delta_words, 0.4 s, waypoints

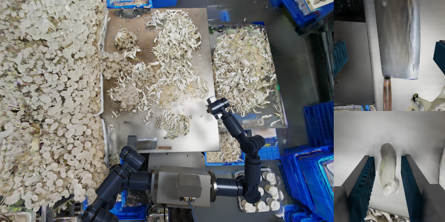R 348 1227 188, 1 100 1, -40 0 91, 21. L -199 1077 -87, -2 100 -1, 1 1 100, 71. Camera 1242, 1 99 15, 100 -1 0

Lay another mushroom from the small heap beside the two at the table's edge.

R up 15 close 1 L close 1
